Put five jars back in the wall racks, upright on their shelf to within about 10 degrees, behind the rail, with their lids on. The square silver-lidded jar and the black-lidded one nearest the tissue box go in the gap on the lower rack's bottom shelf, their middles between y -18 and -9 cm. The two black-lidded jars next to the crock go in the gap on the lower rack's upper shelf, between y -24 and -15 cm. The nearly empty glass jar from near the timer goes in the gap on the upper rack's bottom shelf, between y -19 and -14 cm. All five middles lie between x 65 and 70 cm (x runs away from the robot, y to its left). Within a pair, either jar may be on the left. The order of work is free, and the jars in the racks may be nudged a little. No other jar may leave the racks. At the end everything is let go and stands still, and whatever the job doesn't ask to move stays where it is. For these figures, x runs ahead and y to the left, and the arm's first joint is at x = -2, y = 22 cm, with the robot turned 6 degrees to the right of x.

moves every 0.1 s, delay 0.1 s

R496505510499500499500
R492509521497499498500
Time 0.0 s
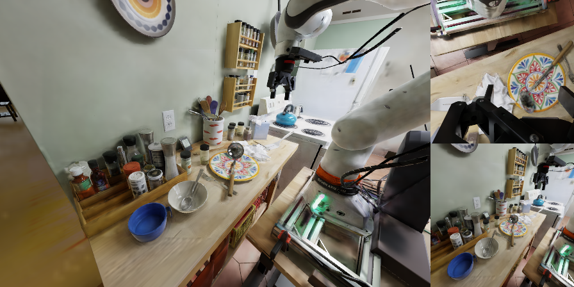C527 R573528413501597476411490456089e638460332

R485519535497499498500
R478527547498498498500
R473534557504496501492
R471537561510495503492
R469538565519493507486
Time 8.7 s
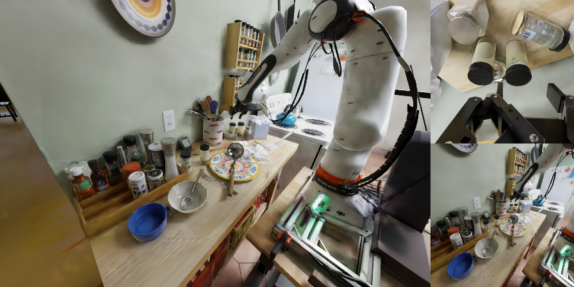C527 R540577503484589543406499467064e593462388

R500504505
R501504504
R501502504
R501501502
hold
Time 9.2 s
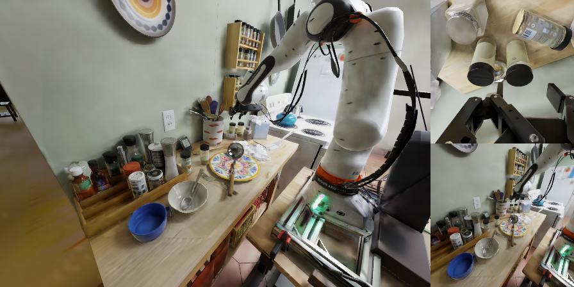C527 R540578504485589543405499468064e593463389

hold
hold
hold
R496508508501499500500
R492516517501498500500
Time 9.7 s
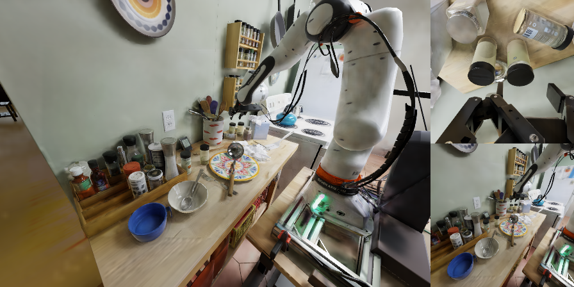C527 R540578504485589543405500468064e592464390

R491525519
R490531518
R491531515
R491528512500497501500
R493522507
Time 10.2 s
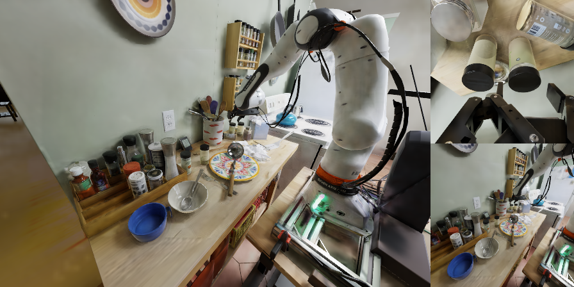C527 R538586509486589544405501468064e588468396

R496517503499498500500
R498510501
R497504500
R497501500
R498500499
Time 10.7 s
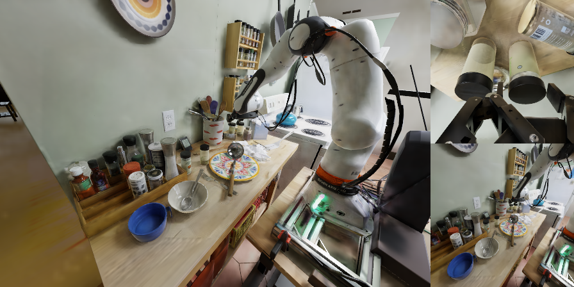C527 R538592511486589544405501467064e586471399

R498500499
R498501499
R498501499
R498501498
R498501499
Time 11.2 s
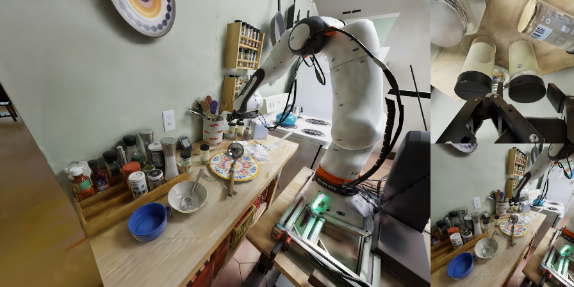C527 R538592511485589543406500467064e586471399

R499501499499499500460
R499500499499500500460
R500500500500500500460
R501500500500500500460
R501500500500500500460
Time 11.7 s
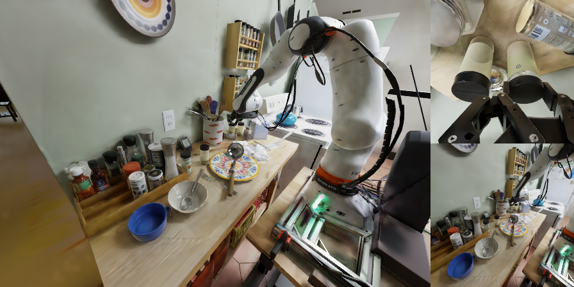C527 R537592511484589543406500466050e586471399

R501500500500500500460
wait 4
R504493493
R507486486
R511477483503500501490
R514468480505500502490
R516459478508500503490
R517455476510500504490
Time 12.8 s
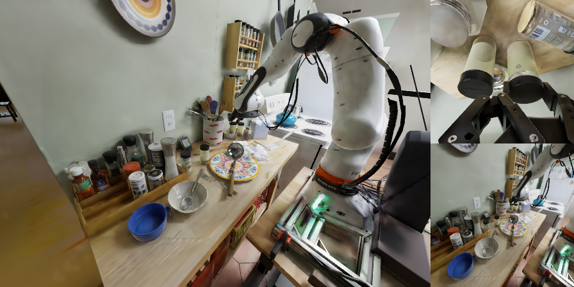C527 R539588510484588545406500466050e588469397

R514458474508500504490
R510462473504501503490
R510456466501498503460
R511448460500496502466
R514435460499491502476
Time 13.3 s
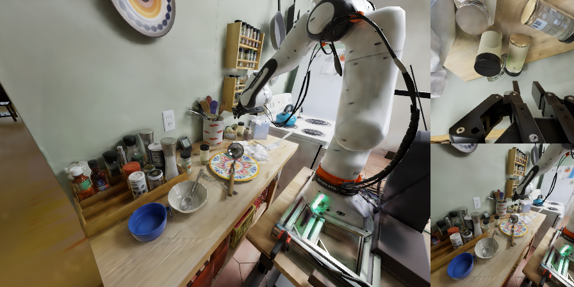C527 R542574505481583552407501464021e594462388

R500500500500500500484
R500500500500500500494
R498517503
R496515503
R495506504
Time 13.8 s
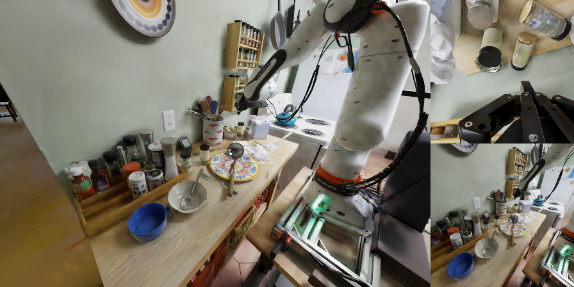C527 R544568502479584551408501461000e599458382

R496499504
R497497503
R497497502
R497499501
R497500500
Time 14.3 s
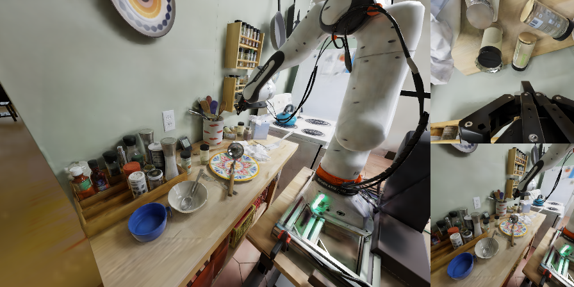C527 R543568503479583551408501461000e598459383

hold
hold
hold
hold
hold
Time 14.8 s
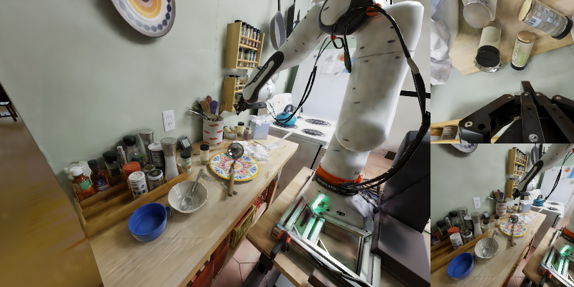C527 R543568503479583552408501462000e598459383

hold
R508497493498502500500
R515495487497505499500
R519495485494514498514
R520495483491523497512
R521494482490530498525
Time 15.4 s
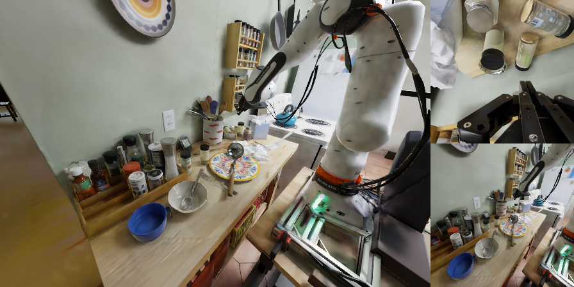C527 R545568502484584552404500471009e598459382

R520492484491535498516
R521493484495537498533
R522495484497538498523
R521500484499539498523
R521503485500540497513
